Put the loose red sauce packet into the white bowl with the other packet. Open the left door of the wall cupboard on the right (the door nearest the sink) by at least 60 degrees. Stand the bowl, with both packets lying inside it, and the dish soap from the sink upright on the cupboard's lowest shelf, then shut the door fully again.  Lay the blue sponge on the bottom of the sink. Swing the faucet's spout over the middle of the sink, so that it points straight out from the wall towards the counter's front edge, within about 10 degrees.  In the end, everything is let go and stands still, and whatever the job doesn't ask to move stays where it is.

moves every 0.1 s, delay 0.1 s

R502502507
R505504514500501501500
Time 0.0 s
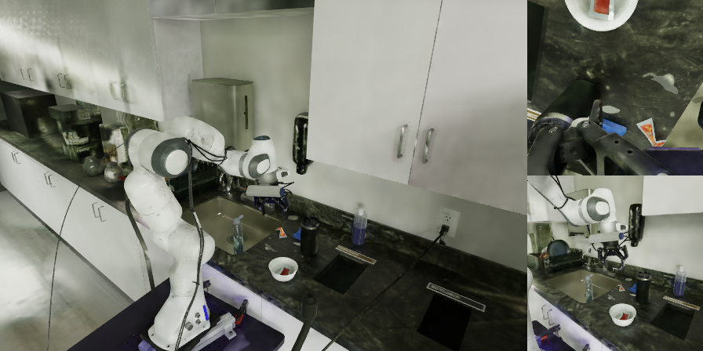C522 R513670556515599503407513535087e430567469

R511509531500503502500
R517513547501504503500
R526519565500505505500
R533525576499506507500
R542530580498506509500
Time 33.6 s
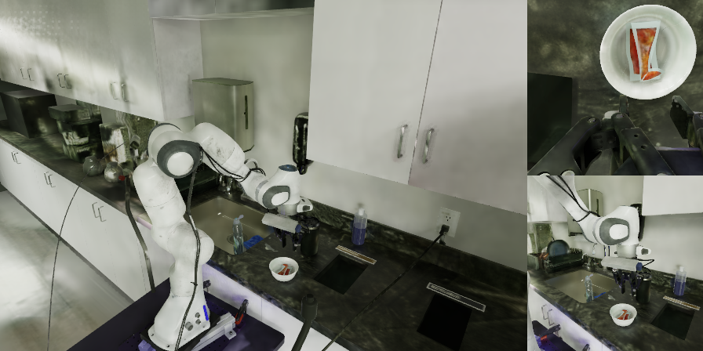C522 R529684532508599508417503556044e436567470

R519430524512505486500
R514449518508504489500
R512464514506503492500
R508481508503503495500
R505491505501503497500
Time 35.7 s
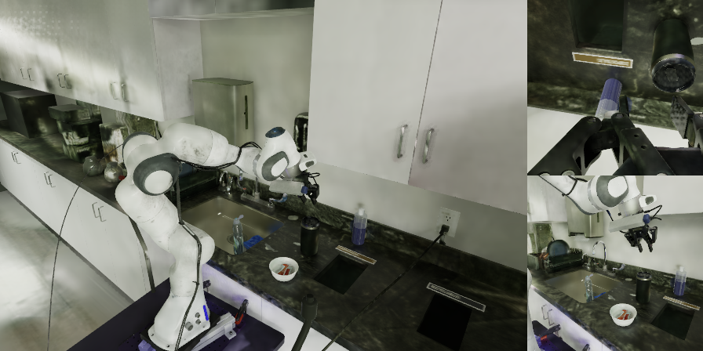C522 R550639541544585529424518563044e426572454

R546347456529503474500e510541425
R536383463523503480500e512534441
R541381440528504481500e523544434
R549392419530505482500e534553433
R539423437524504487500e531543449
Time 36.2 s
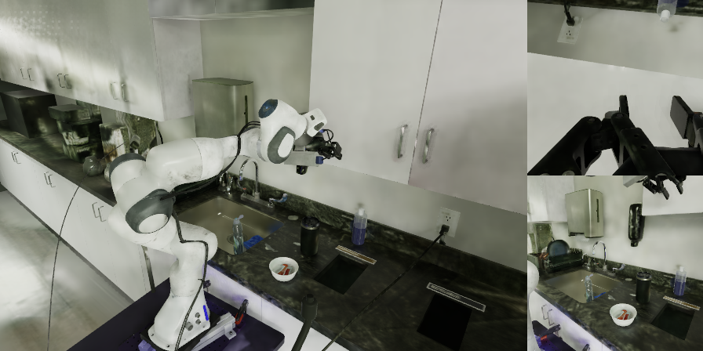C522 R569583520573550547437520576044e429585430

R546439424525504489500e539551449
R549461424525504492500e544554455
R552474427523505493500e545553461
R542489445518502496500e540545470
R525498474511499499500e529531481
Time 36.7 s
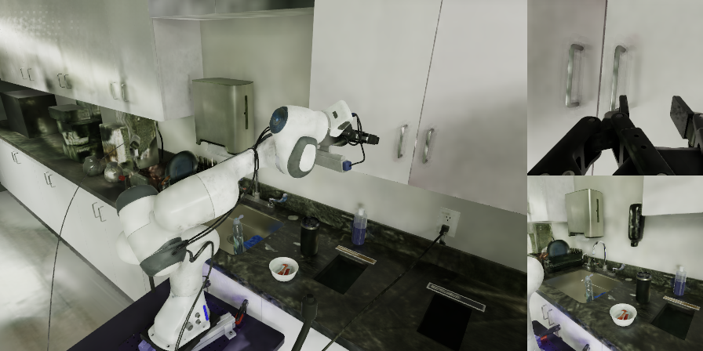C522 R588566487583525549448505586044e438600416

R510499497506497500500
R502498508503497500500
R500498509
R500499507
R501500507
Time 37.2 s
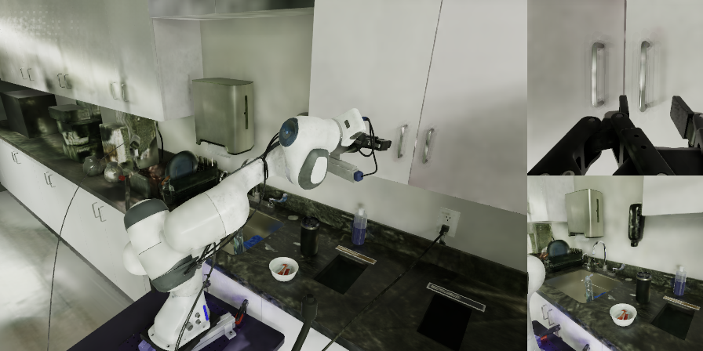C522 R590566485583522551447500585044e443605412

R501500506
R501500504
hold
hold
R500502498
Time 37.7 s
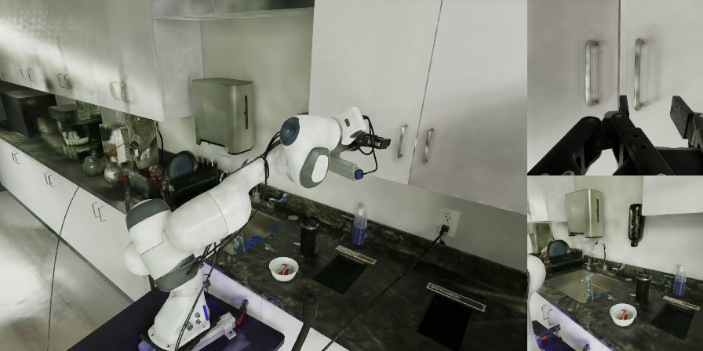C522 R591565487582522552446500584044e444605412

R500503498
R500503499
hold
hold
hold
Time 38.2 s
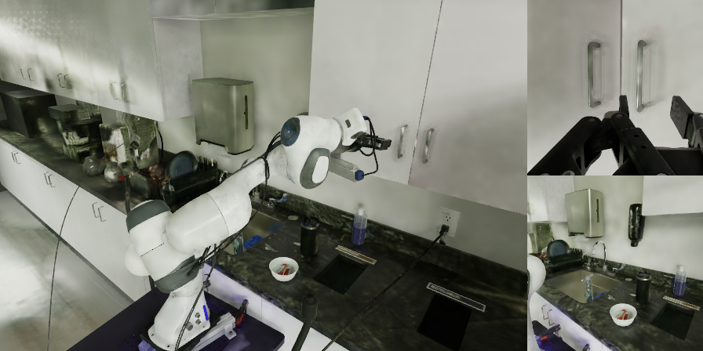C522 R591566486582522552446499584044e445606412

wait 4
R506502504
R514504509
R527507517
R539508524
R542505524
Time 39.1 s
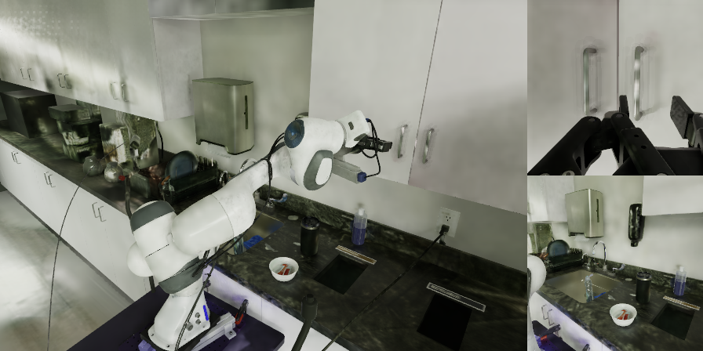C522 R595569490581523554444499583044e449606413

R540502522499503499500
R535498516498504498500
R531495511498505498500
R527494506498505498500
R525494505498505499500
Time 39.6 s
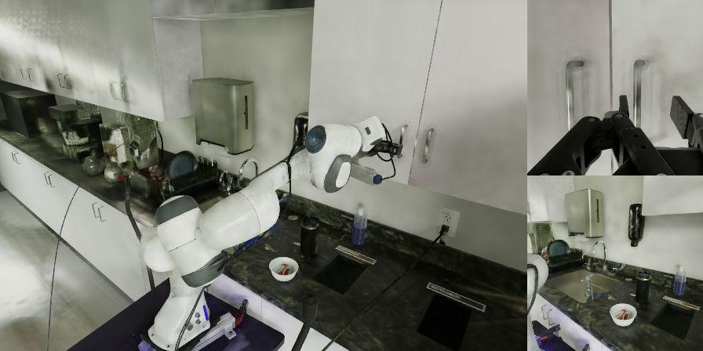C522 R606573499579523556442498582044e460605417

R518492501498505499500
R512490498499505498500
R508489495499505498500
R505490493499505498500
R505490493499505498460
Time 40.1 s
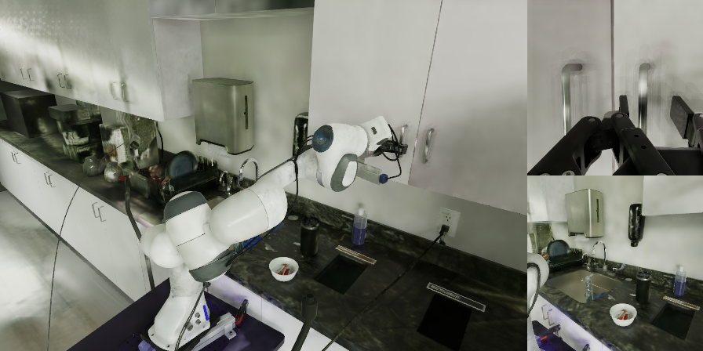C522 R610574501579523556443498582044e464603419

R504490493499505498460
R503492495498505499460
R502496497497504500470
R500499499497503500486
R500499499499501500491
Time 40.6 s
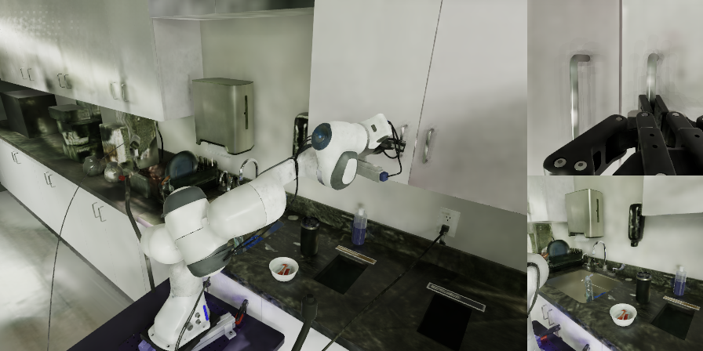C522 R611572499582523553446500584009e463601421

R500499499500500500491
R500499499501499499491
R494499493501500500491
R488499487501501500491
R474499475500504501491
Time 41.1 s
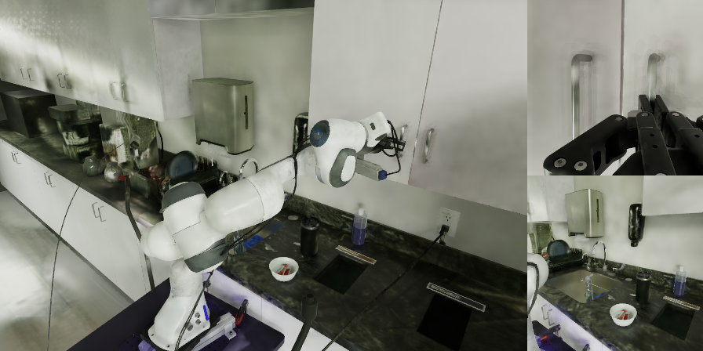C522 R610572499583524551447501585009e459599421

R461499464499506502491
R449500456499508503491
R442500454498509503491
R438500456498509504491
R436500459498509504491
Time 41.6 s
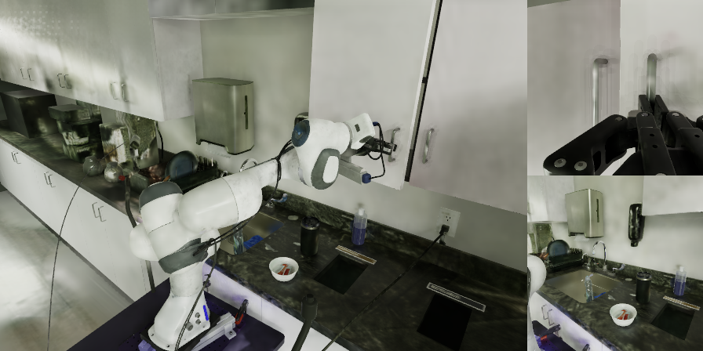C522 R597572487586526543455500589009e444597419

R434500464498508504491
R432500467498507504491
R428500470499506504491
R425500473499506504491
R422500476500505503491
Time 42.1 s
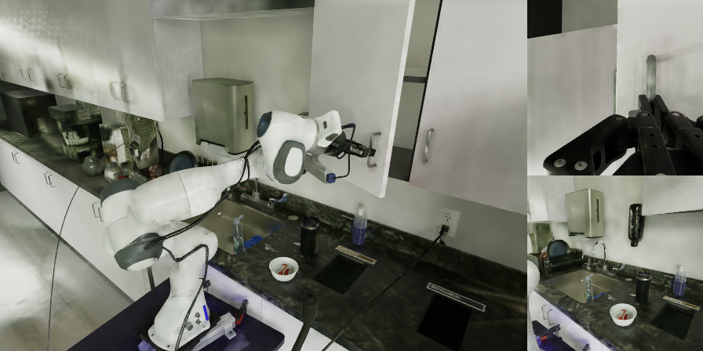C522 R577572477589533531467501595009e421597419

R420500480500505503491
R418500485500504503491
R417500488501504504491
R416500493501504504491
R416500498501504504491
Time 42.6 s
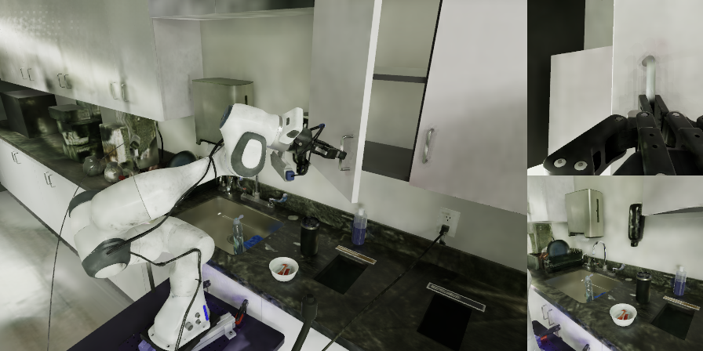C522 R555572472590538520477501597009e401605421

R416500503501504504491
R416500507501503504491
R417500512500503504491
R417501516500502503491
R419501521501502503491
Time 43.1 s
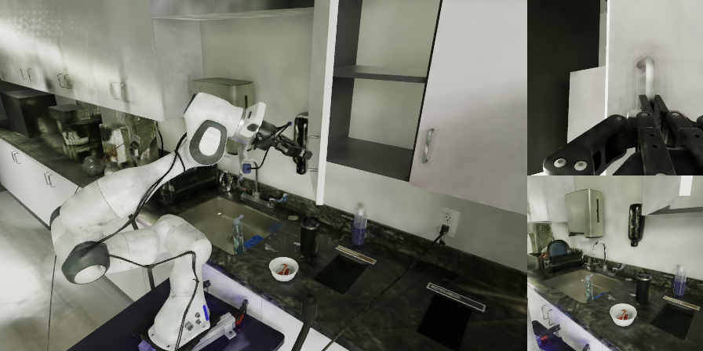C522 R531572472589545511487501599009e385614426

R420501525501502503491e465537514
R422501530501502503491e469533516
R424501534501502503491
R428501538501501503491
R430501541501501504491
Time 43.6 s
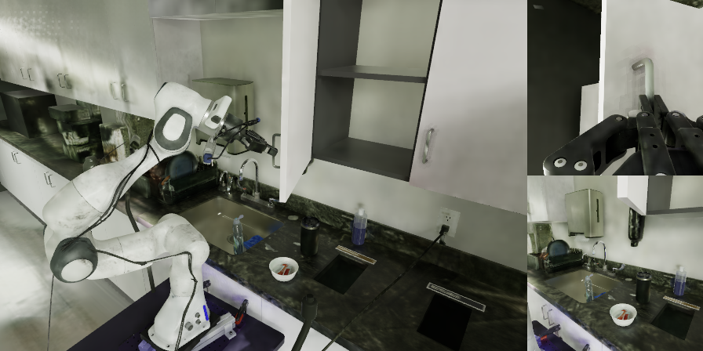C522 R507572480586550502497501600009e375620433

R433502546501500505491
R435502549501499505491
R439502552502499505491
R443502554502498506491
R453502548502497505491
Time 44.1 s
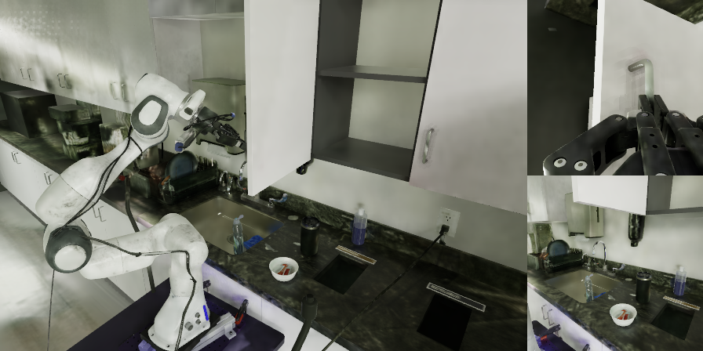C522 R489572491584555495505501600009e370622440

R463502541501497505491e503491502
R477502529501496505491e506490497
R486502520501495504491
R490502516501494504491
R491502515501494503491
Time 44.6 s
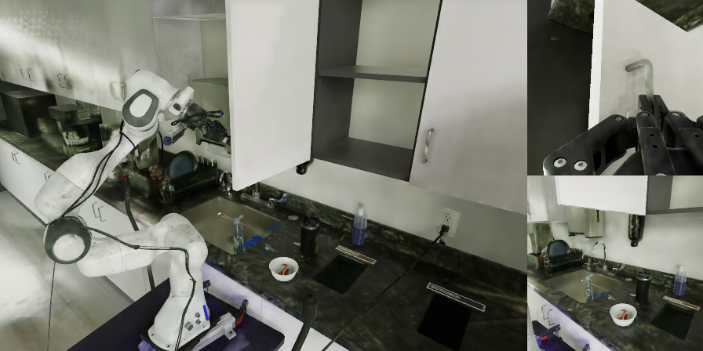C522 R480572500582556493508501600009e368620443

R491502515501494503518
R491502515501494503518e511494485
R492502514501494503518e511495486
R494502509501496502510
R495502502
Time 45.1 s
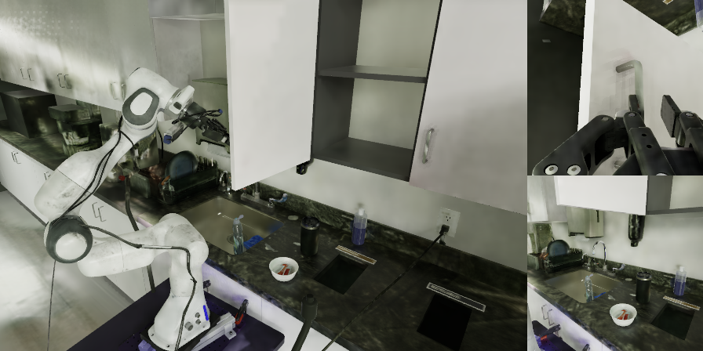C522 R478572503581559498503500600027e370619441

R498502499
R500502497
R501502495
R501502495
R501502495
R501502495
R501501495
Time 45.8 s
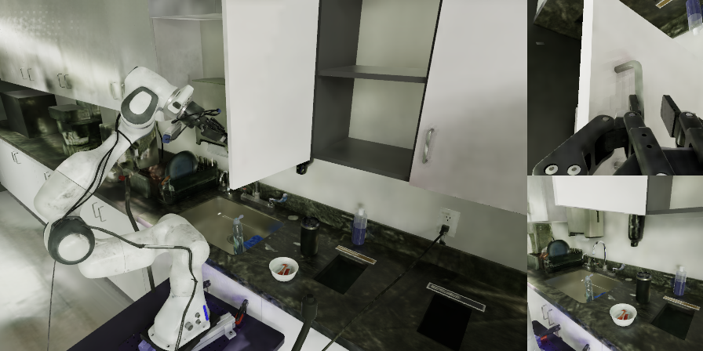C522 R477572504581559499501499600027e372618439

R501501496
R500501497
R500501498
hold
hold
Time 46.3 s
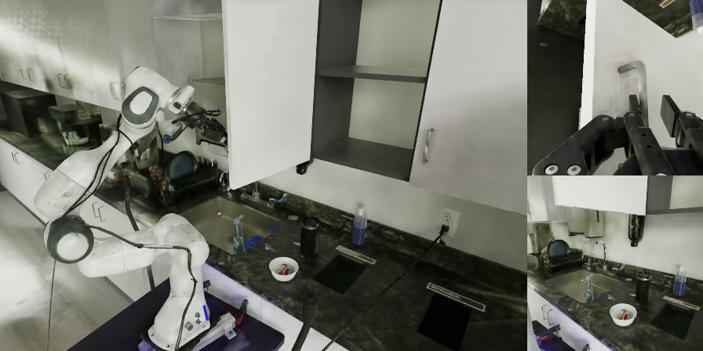C522 R478572503581559498503499600027e371618440

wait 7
R494496499
R489492499
R481487500
R475483501
R478487509499499503500
R484493516499499505500e506482504
R496506531500499509500e509471509
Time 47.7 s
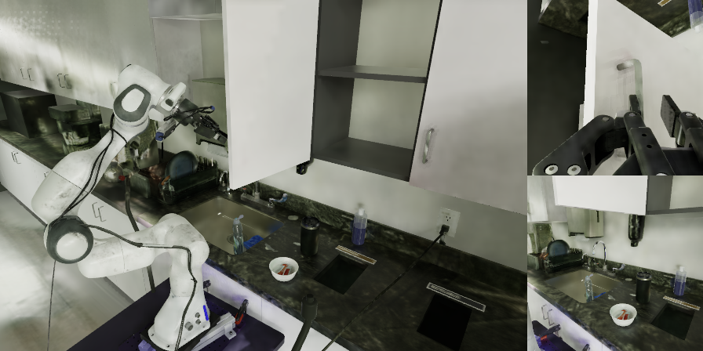C522 R471569505581558498503499600027e371618441

R505515545500500512500
R514526564501502516500
R519533577501504519500
R521539584501506520500
R523540587501507519500
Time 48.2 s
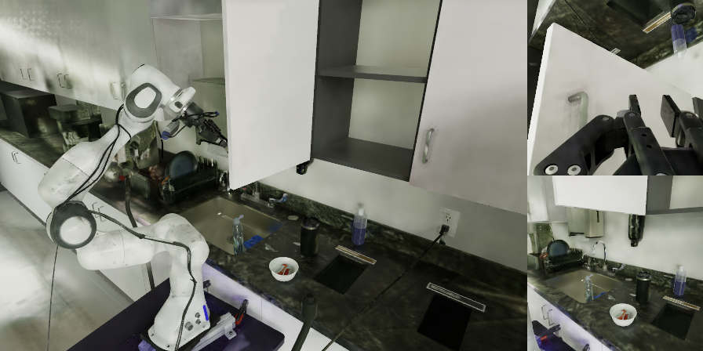C522 R472582524571570499501500600027e373608447

R521542585501509518500
R519543582502511516500
R515543574502513513500
R511543568502514511500e530455548
R507544558502516508500e527464544
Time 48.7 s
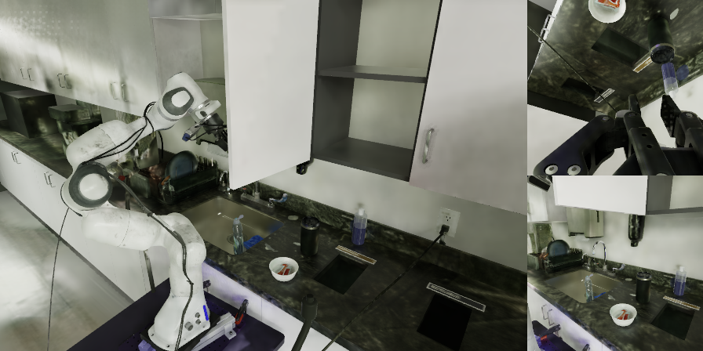C522 R478601551557581491514502599027e379592463

R503545552502517506500
R499552548502521503540
R496559547501525500540
R494566549499527497540
R493571551499527496540
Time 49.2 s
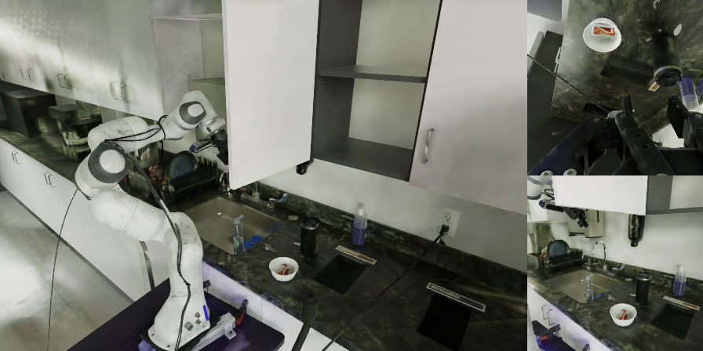C522 R477624565553581475539503592051e383585479

R493568553499525496536
R492564552499523496524e536485568
R491557552500520497512e538489567
R490552551500519498500
R489550551499519498500
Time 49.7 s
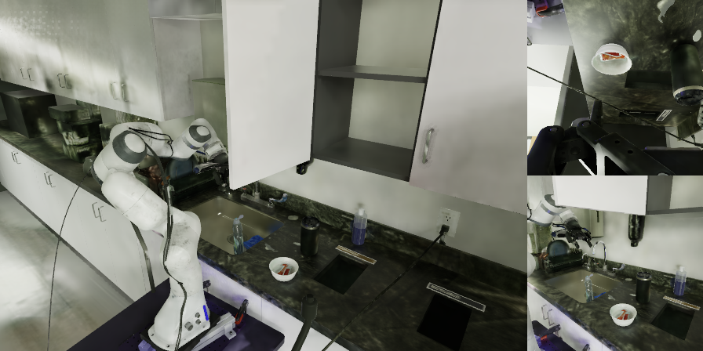C522 R474653580551573455563503577087e388586504

R487549551499520497500
R484553554498521496500
R483555557497521494500
R485554558495520492500
R487555558493519490500e510595584
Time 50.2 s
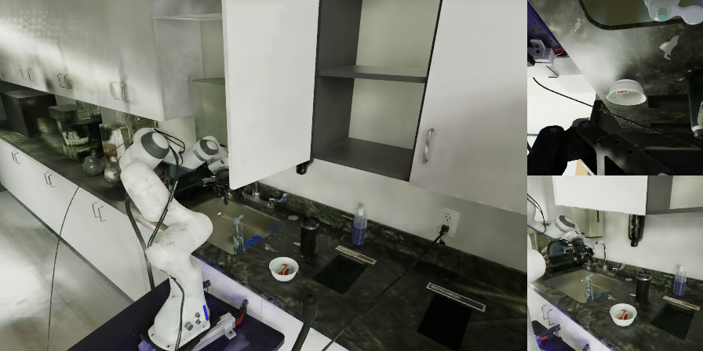C522 R469679595539570440581505558087e396598531

R488550556492516489500e517597575
R489545555492514489500
R488538550494511491500
R487531546496509493500
R489518536499507495500
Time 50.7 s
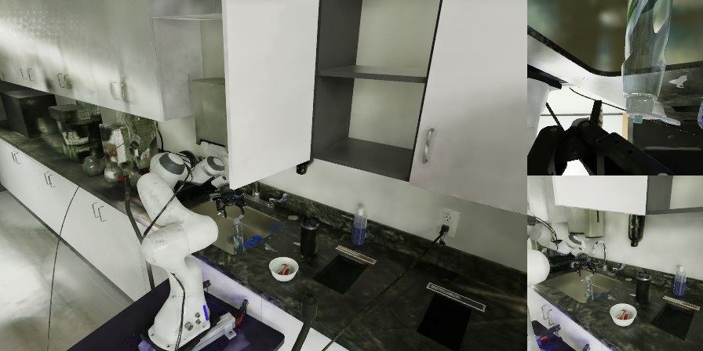C522 R467704607531557424591504540087e404626553

R491507528501505496500
R493497518503503497500
R492491512504502498500
R490485511505501498500
R489482512505501498500
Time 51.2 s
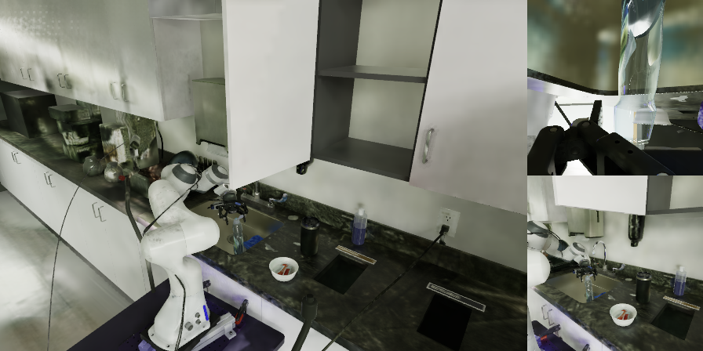C522 R468712609529553421593503537087e411638559

R489481512506501499500
R489481512505500499500
R489481512505500499500e494493497
R489481512505500499500
R490482511505500499500
R492486508503500499500
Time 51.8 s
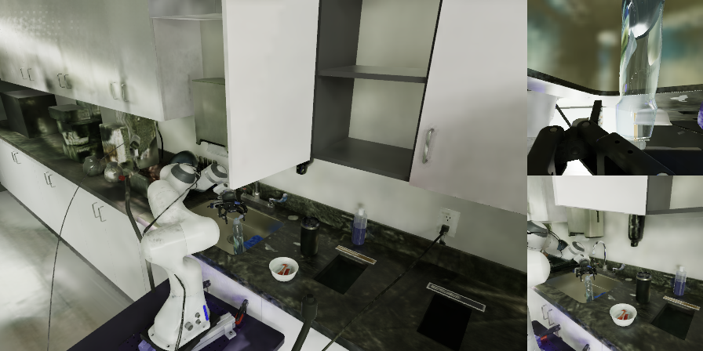C522 R467710610530555422593502537087e411637558

R495492504
R498497501
hold
R503501499
R503502500
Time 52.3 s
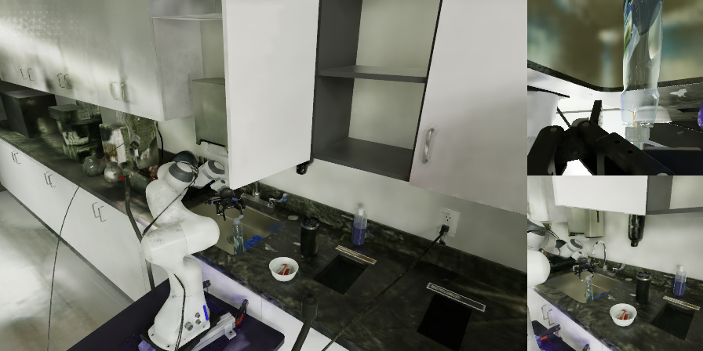C522 R465707612530557423593500537087e409636558

R502502500
hold
hold
hold
hold
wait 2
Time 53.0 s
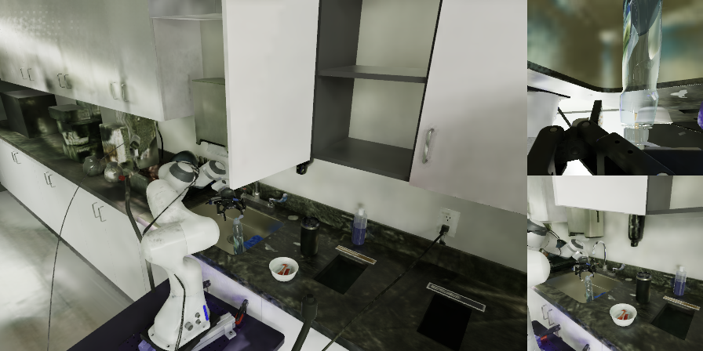C522 R465707612529557423593501536087e410636558

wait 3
R503504494500501499500
R505509487
R509517476500503499500
R512525465500504500500
R511526464501504500500
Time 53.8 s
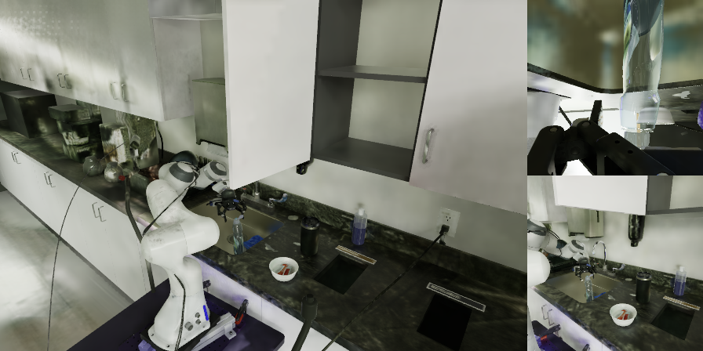C522 R467710608528556422594501534087e409636558

R509523465
R506517470
R503514473
R502511476502500501500
R502509478
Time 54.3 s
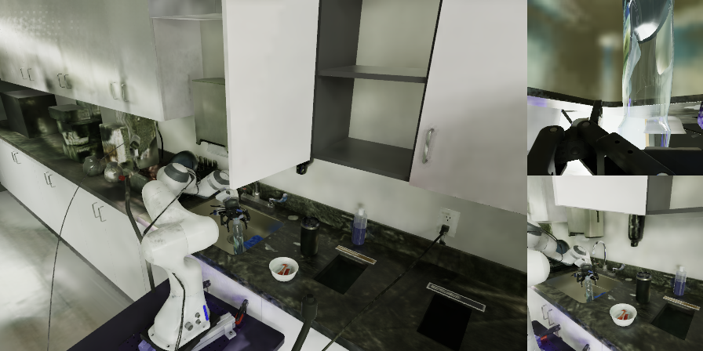C522 R470718599526555421595500531087e404636556

R502504483
R501501488e485494492
R500498491502499502500e487494493
R500497493502498502500
R500497494502498502460
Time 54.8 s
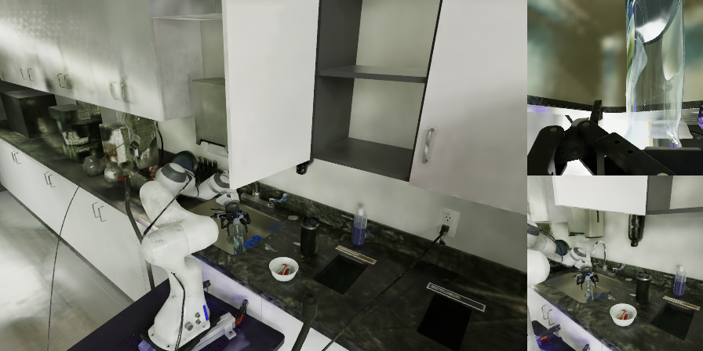C522 R471720597525555420596499529087e402636555

R500498493501498502460
R500499493501498502460
R501500493500499501460
R501500494500500501460
R501500496500501501460
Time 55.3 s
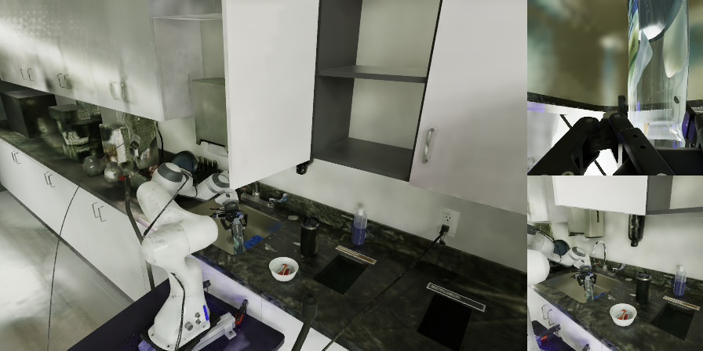C522 R470719596526556422595499532041e399635554

R501500498500501501460
R500500500500501501461
R500491501500500500463
R500481501500500500463
R500458500500500500463
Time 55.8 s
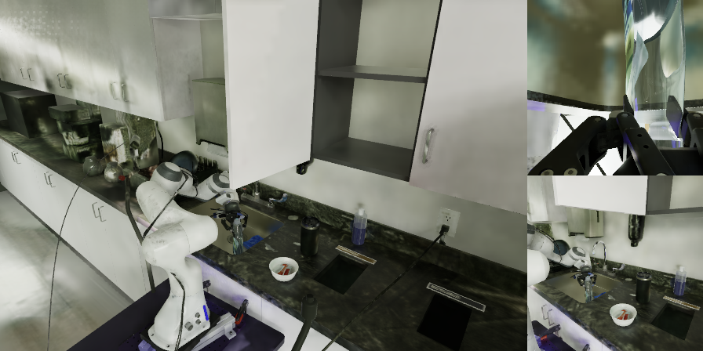C522 R471719595525557422595500531037e399633553

R500438499
R499414492499498499490
R498398486498496499490e480458475
R497394473497492499490e468454463
R496397463497489499490
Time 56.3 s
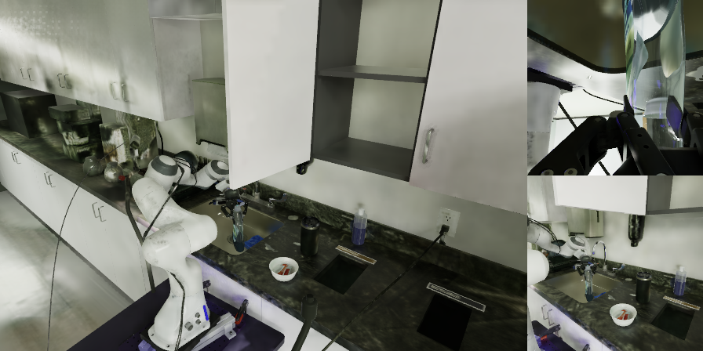C522 R471693594526560424594502533037e394622546

R494400452497485498490
R493403445497483497490
R491404444498479497490e455453417
R491405444498477497490e460459410
R489405446498475497490
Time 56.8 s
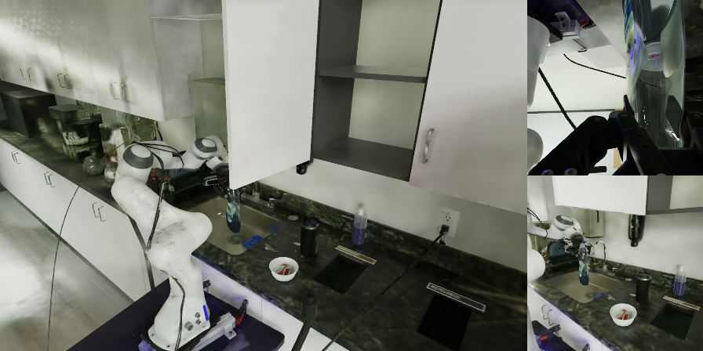C522 R468657576540560431585503552037e381606522

R487404449499474496490
R483403452499471495490
R479402455500469494490
R477402453500469493490
R476401449501469491490
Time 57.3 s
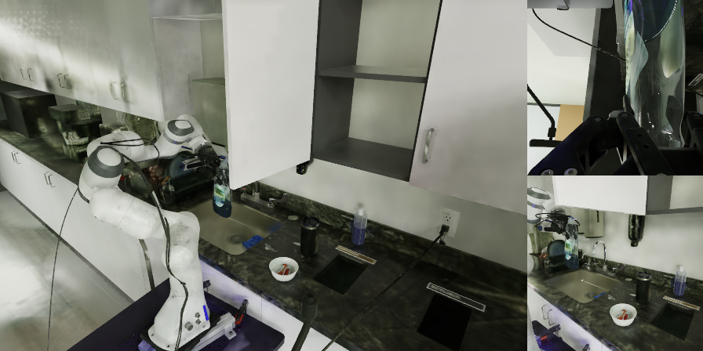C522 R460627557558563448562507578037e373597485

R479401440502472490490
R481401431503475488490
R484403420503478487490
R484406411504481487490
R486411405504484487490
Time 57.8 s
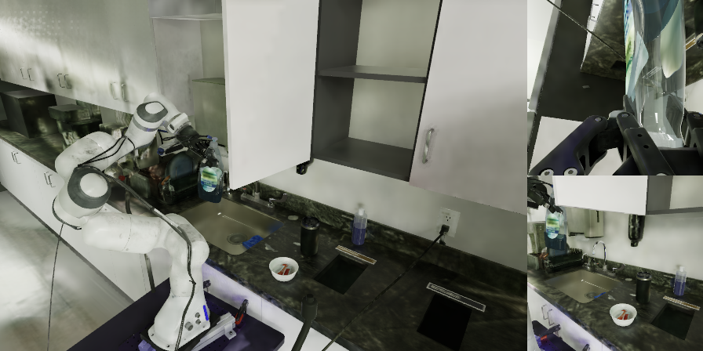C522 R456600535571564472531508595037e377600450

R488414401505487488490
R492418398505488489490
R495420397505489490490
R501422399505489490490
R506422400506489491490
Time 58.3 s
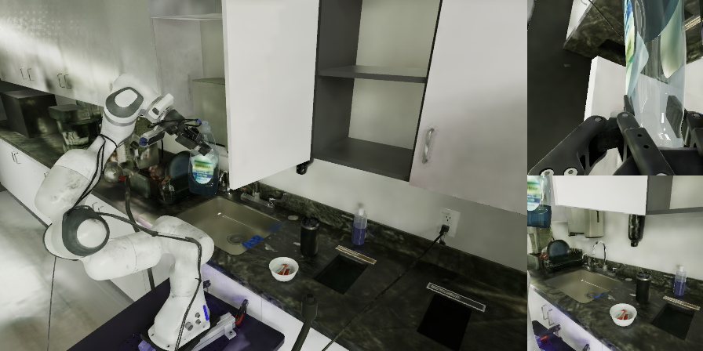C522 R458578504576564489509507599036e384613428

R516427408506489491490
R523432413506490492490
R534440425506490492490e536507472
R543445433507491492490e538504475
R558450445507490492490
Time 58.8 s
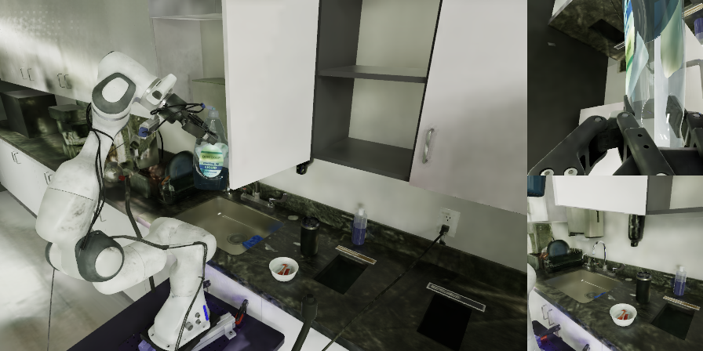C522 R472562480577564504489506599036e397617416

R570453453508489492490
R580456463508488493490
R586457470508488493490
R590458482507489494490
R592458491507490494490
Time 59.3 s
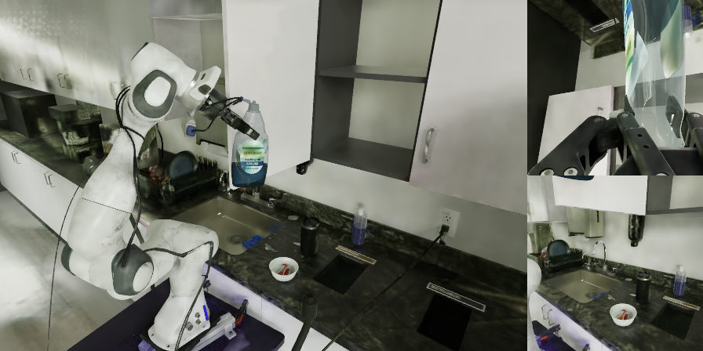C522 R504557476574563524466504594036e416615409

R592460501507492495490e552474504
R591462507507493495490e551472509
R591464509506495495490
R592465509505496495490
R593467509506497495490
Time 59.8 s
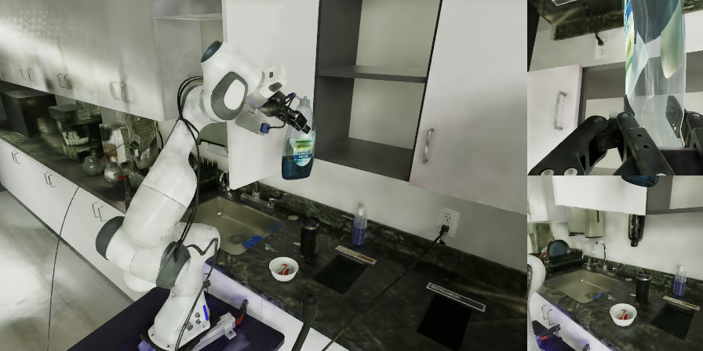C522 R536557490567563539448502586036e436608410

R596468508506497495490
R598469507506497495490
R600470505506498495490
R594469500506500495490
R589469495506501495490
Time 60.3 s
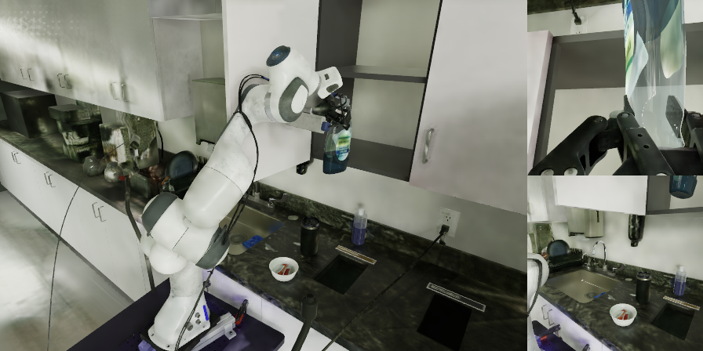C522 R572561512559562551434501575036e461600421

R571467484506503495490
R557467474506505496490e523491523
R539466463506508496490e509494512
R526466455506509496490
R517467452506509497490
